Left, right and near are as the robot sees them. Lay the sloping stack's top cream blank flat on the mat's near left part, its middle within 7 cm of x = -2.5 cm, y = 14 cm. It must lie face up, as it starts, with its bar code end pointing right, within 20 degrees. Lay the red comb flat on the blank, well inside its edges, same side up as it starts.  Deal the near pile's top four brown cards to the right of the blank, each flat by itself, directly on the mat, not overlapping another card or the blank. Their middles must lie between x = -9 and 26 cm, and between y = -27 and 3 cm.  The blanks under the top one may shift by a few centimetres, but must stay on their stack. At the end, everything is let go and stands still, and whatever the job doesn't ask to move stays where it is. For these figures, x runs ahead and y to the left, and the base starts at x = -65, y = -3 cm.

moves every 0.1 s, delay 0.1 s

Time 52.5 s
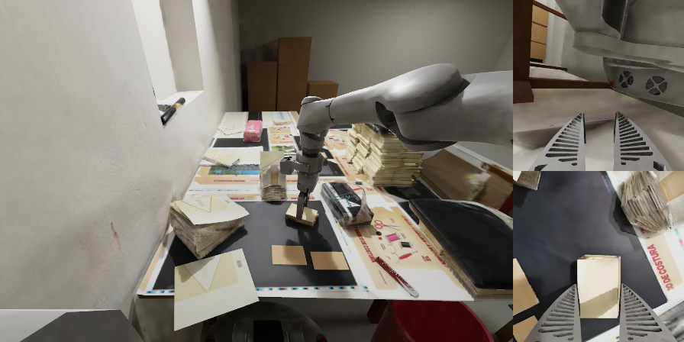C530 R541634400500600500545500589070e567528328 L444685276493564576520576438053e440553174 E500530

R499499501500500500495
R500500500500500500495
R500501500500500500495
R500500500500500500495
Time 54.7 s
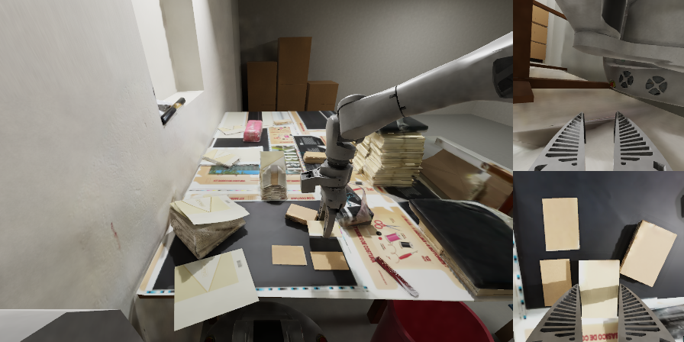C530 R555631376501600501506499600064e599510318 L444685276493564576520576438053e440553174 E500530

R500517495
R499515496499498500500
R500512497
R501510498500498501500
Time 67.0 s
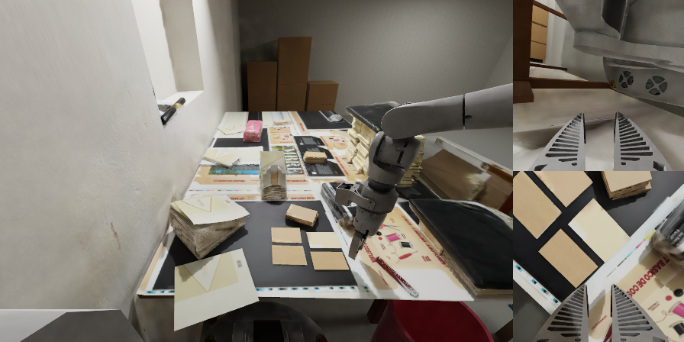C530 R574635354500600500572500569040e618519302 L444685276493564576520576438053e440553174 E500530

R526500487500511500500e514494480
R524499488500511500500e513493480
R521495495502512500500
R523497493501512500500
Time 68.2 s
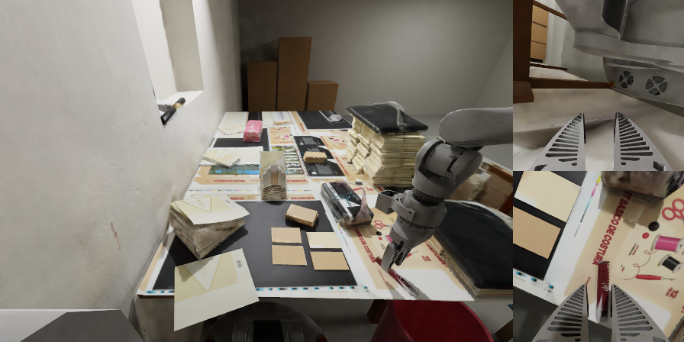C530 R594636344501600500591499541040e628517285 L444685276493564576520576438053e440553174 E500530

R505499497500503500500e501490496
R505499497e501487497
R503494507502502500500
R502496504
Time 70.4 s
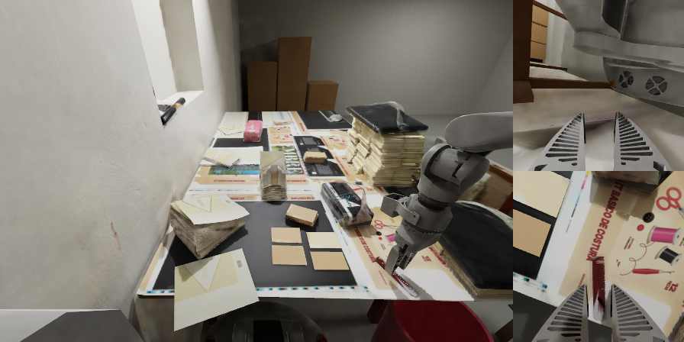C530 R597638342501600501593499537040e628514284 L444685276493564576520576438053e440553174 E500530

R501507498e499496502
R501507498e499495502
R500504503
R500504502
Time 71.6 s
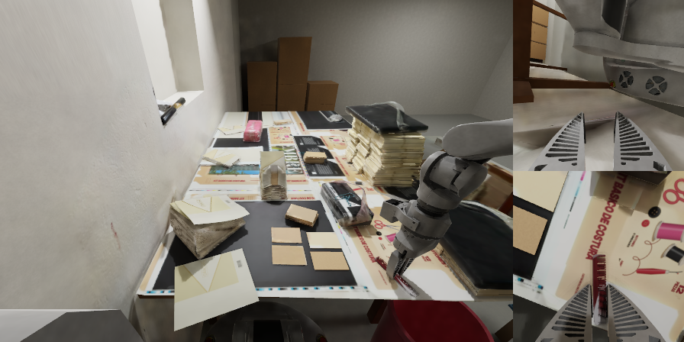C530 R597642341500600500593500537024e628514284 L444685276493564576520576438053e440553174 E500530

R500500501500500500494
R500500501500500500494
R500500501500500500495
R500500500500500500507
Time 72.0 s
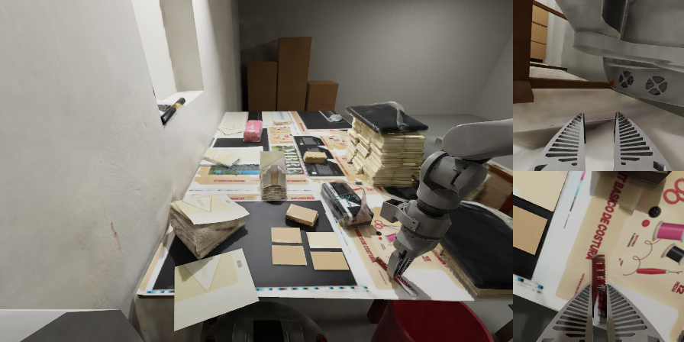C530 R597642341500600500593500538021e628514284 L444685276493564576520576438053e440553174 E500530

hold
hold
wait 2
R489492500500498500500
R477485500500496500500
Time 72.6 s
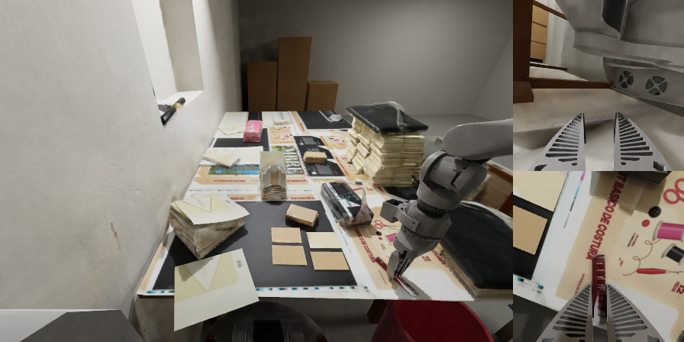C530 R597641341500600500593500538021e628513285 L444685276493564576520576438053e440553174 E500530

R467484500500493500500
R465487499500490500500
R467490499500490500500
R466495499500490500500
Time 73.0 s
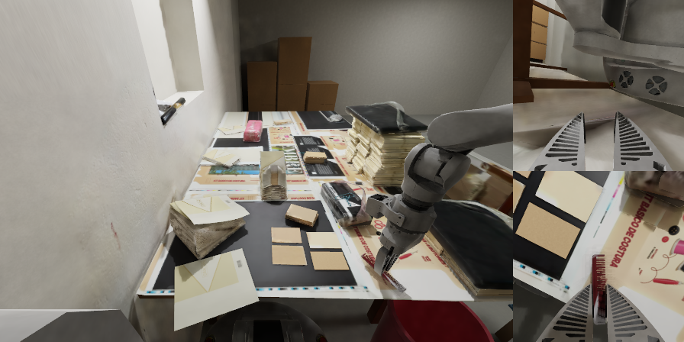C530 R586637341500600500589500545021e626510288 L444685276493564576520576438053e440553174 E500530

R464499499500488499500
R462502497500487500500e486502524
R475502497499491500500e491506515
R477503494498492499500
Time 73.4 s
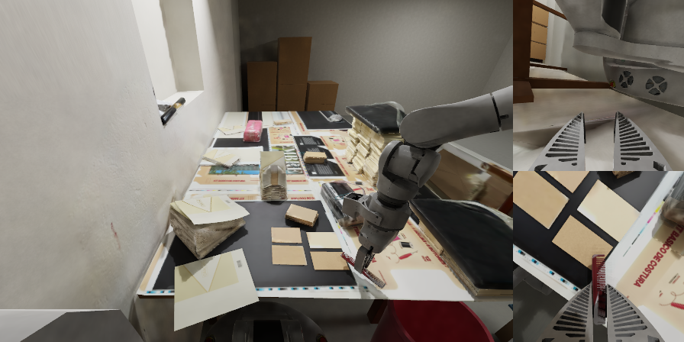C530 R571635342500600502580499559021e620508298 L444685276493564576520576438053e440553174 E500530

R471503495499489499500
R464502496499487500500
R475502497499491500500
R475502498500491500500
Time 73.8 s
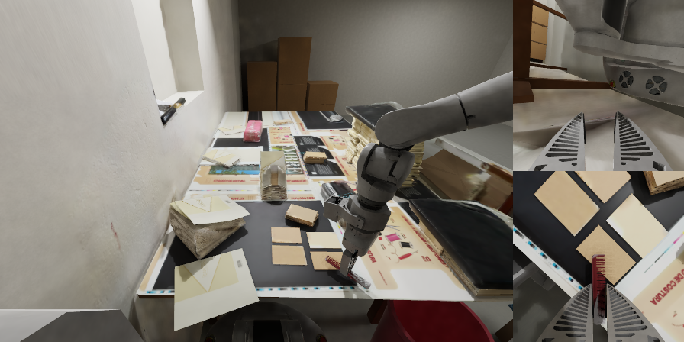C530 R561635341500600501572499569021e615508304 L444685276493564576520576438053e440553174 E500530

R468501498500489500500e482506519
R461501497500487500500e477507522
R479504494499491499500
R479503495499491499500
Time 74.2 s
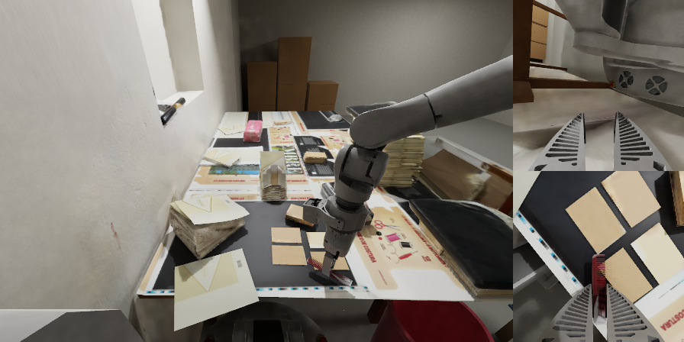C530 R547636341500600501561499579021e607509312 L444685276493564576520576438053e440553174 E500530

R470501497499489499500
R463501496499487499500
R478502497499491499500
R478502497499491500500e481507512
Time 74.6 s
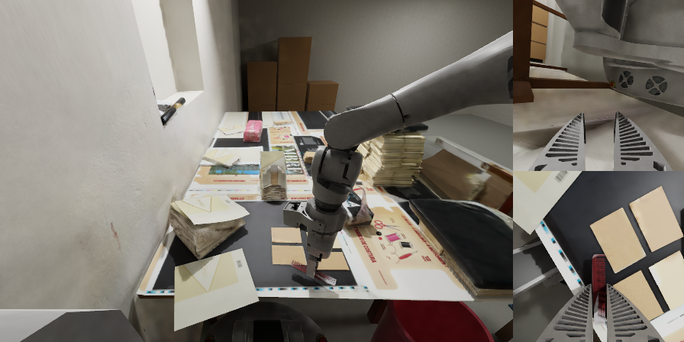C530 R536636340500600501549499587021e597509319 L444685276493564576520576438053e440553174 E500530

R470501497499489500500
R464502495499487499500
R478502496499491499500
R478502496499491499500
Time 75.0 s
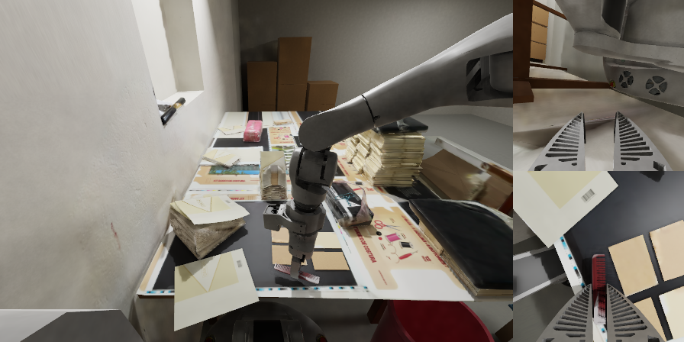C530 R524636340500600501536500593021e588511323 L444685276493564576520576438053e440553174 E500530

R471501497500489499500
R463501496500487499500
R477502496499491499500
R477502496499491499500
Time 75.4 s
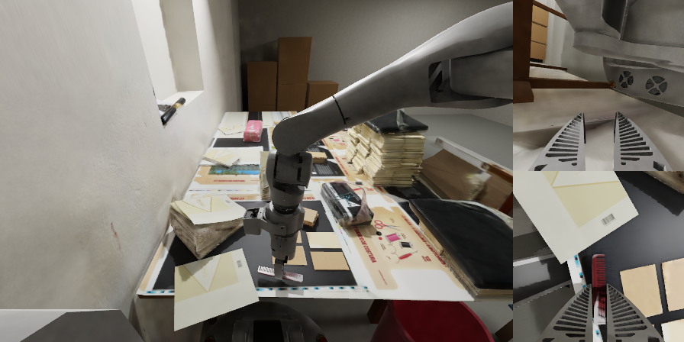C530 R512636339500600501523499597021e577512327 L444685276493564576520576438053e440553174 E500530

R471501497500489500500
R464501496500487500500
R478501496499492499500e473494502
R477501496499492499500e472493500
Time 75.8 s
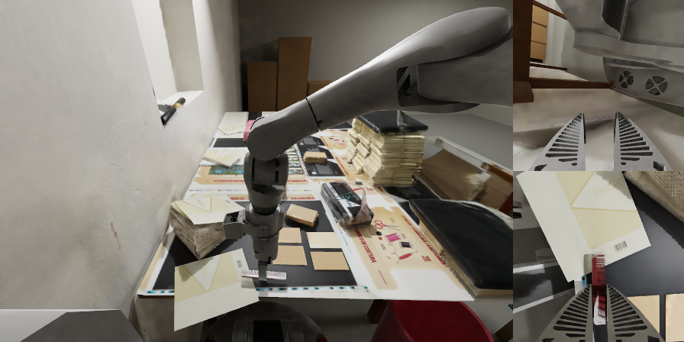C530 R501637339500600501509499600021e566514328 L444685276493564576520576438053e440553174 E500530

R468500500500489500500
R461500499500487500500
R473500497500492500500
R473501496500492500500
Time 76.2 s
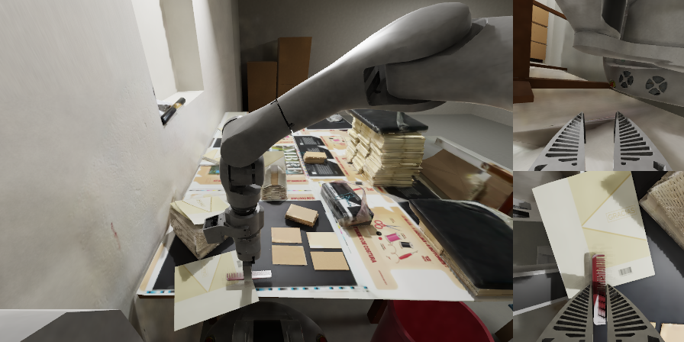C530 R490637339501600501495499600021e555513328 L444685276493564576520576438053e440553174 E500530

R467502497500489500500
R463502496499488501500
R472501495499491501500
R480504497500494500500
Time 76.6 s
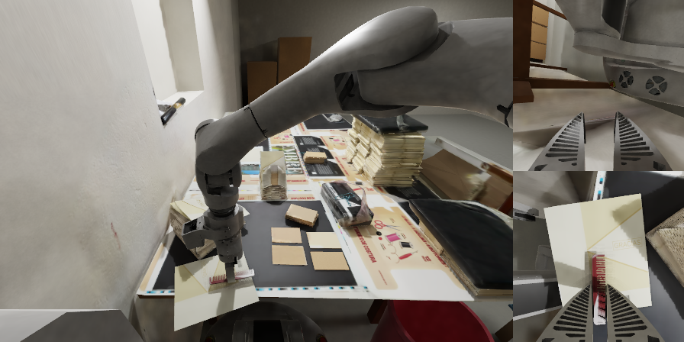C530 R478637338500600500481500598021e545514326 L444685276493564576520576438053e440553174 E500530

R484506499500495499500
R485507498499495500500
R487506498499496500500e492513498
R490505498500497500500e495514499
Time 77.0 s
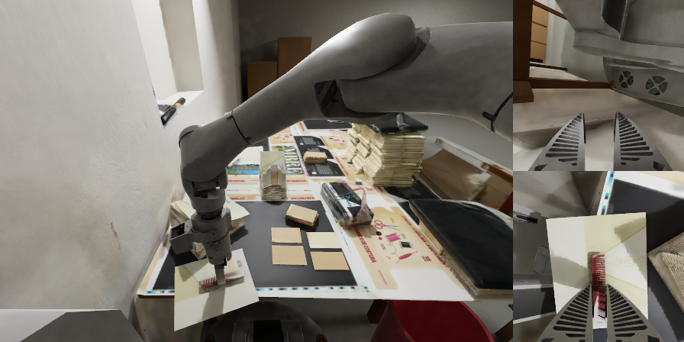C530 R472639339500600501474500596021e539515325 L444685276493564576520576438053e440553174 E500530

R493504496499498500500
R496503497499498500500
R495502499
R495503499500498500500
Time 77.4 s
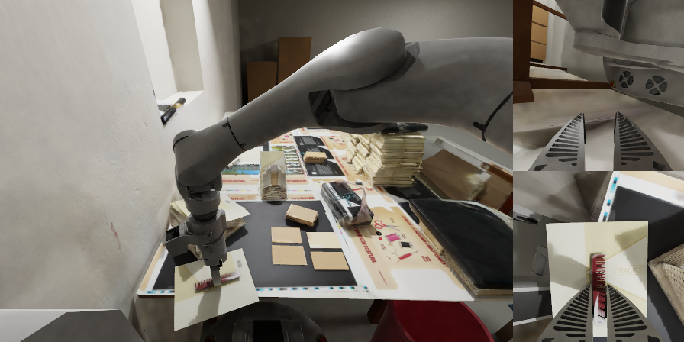C530 R469640338500600500471500596021e537519324 L444685276493564576520576438053e440553174 E500530

R495503499e496511499
R495503498500498499500e497513499
R499503497
R500502498
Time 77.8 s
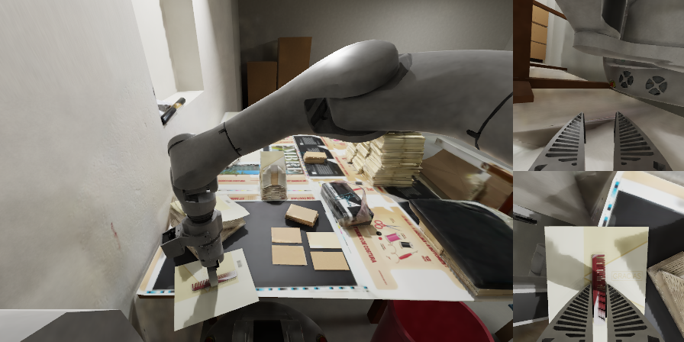C530 R467641338500600501468499595021e536522324 L444685276493564576520576438053e440553174 E500530

R500501498
R500501498
R500501498
R500501498
R500501498
R500501498
R500501498499500500516
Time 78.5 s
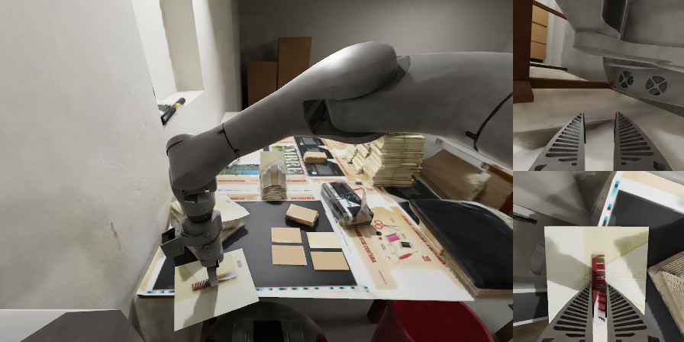C530 R467641338501600501468499595021e535522323 L444685276493564576520576438053e440553174 E500530

R500501498499500500516
R500501499500500500511
hold
hold
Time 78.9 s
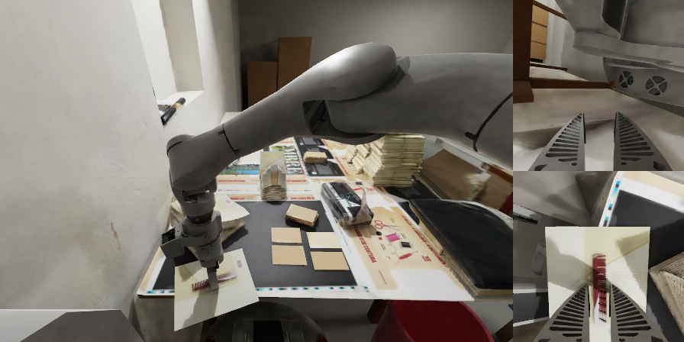C530 R467641338501600500468500595035e535522323 L444685276493564576520576438053e440553174 E500530

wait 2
R500489499
R500479499
R501464501
R502455503
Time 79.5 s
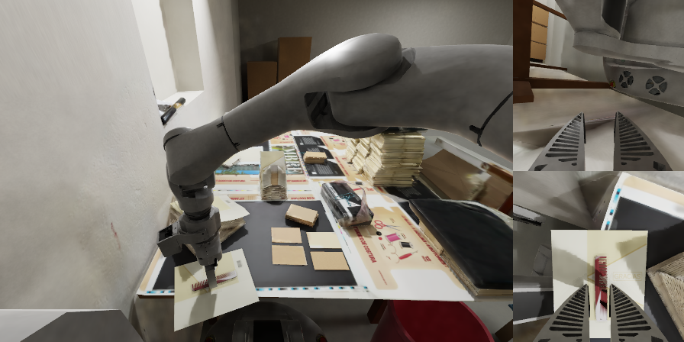C530 R467636337500600500468500595035e536518324 L444685276493564576520576438053e440553174 E500530

R502449505
R502448505e507470499
R501468505e505483500
R503489505
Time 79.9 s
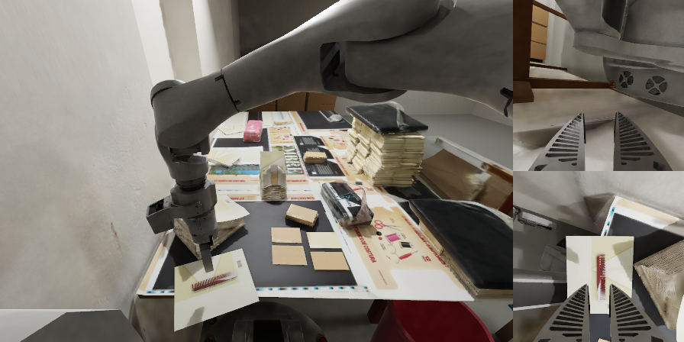C530 R466618337500600500468500595035e537508323 L444685276493564576520576438053e440553174 E500530

R502498503
R502499502
R502499502
R502499502
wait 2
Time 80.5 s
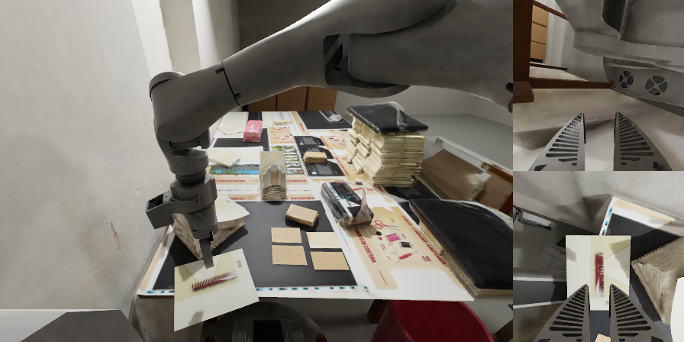C530 R467616337500600500468500595035e538507323 L444685276493564576520576438053e440553174 E500530

hold
hold
hold
hold
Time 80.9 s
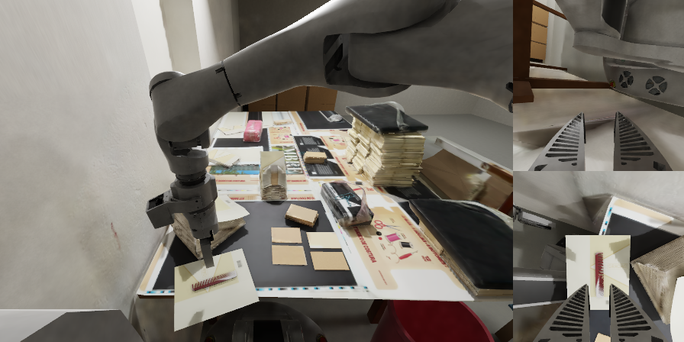C530 R467616337500600500468500595035e538506323 L444685276493564576520576438053e440553174 E500530

hold
hold
hold
hold
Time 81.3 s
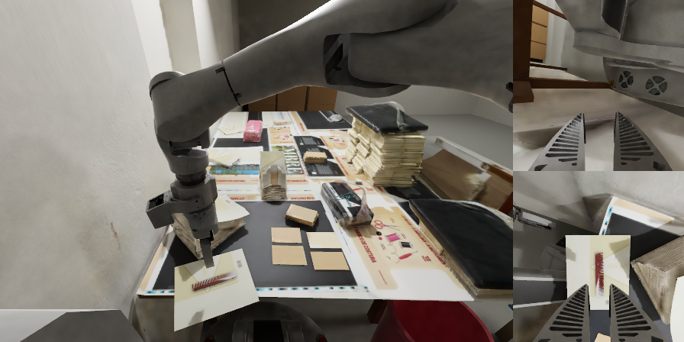C530 R467616337500600500468500595035e538506323 L444685276493564576520576438053e440553174 E500530

hold
hold
hold
hold
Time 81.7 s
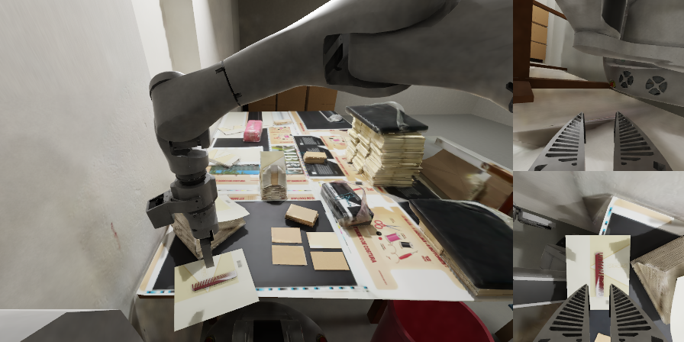C530 R467616337500600500468500595035e538506323 L444685276493564576520576438053e440553174 E500530

done
